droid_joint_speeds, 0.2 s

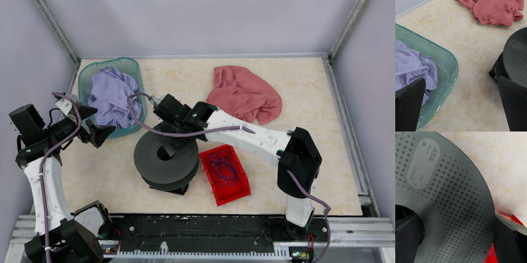R joints 59 106 95 -50 11 16, 244 58 158, 40 33 -86, 64 -77 0, 78. L joints 30 54 47 -27 69 32, 274 283 255, 72 -67 -21, -68 -73 0, 88. Camera -166 -35 942, 49 4 -87, 1 -100 -4

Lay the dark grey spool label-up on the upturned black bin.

[-0.02, -0.04, -0.23, 0.16, -0.01, -0.01, 0.57, 0.00, 0.00, 0.00, 0.00, 0.00, 0.01, 0.00]
